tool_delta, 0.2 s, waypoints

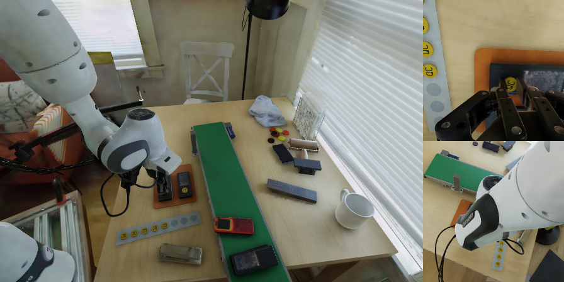R -188 647 438, 1 100 0, -25 1 97, 21. Camera 679, -1 68 74, 100 2 0

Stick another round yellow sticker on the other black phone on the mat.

R502499499500500500489
